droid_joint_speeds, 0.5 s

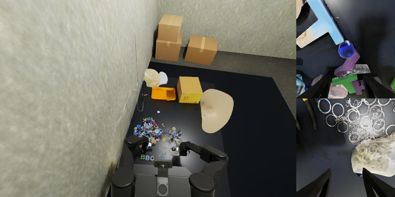R joints -44 40 88 -76 -31 36 52, 346 -254 108, -1 -9 -100, 100 -1 -1, 53. L joints 49 -7 -111 34 41 -32 -34, 410 128 13, -1 8 -100, -100 -2 0, 52. Camera -53 69 1472, 62 3 -79, 5 -100 0

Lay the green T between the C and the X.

[0.00, 0.00, 0.00, 0.00, 0.00, 0.00, 0.00, 0.47, 0.00, 0.00, 0.03, 0.00, 0.02, 0.01, -0.02, 0.47]
